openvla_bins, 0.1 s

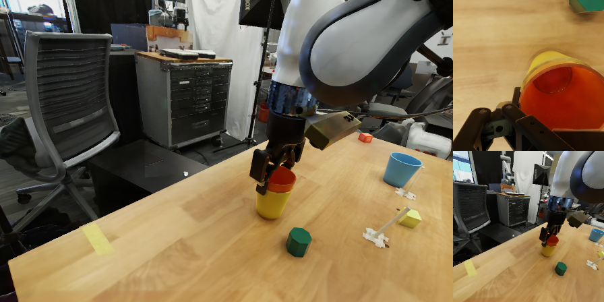R 100 74 478, -9 88 47, -73 26 -63, 78. Camera 351, 10 -88 -47

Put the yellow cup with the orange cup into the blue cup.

128 128 128 128 128 128 109
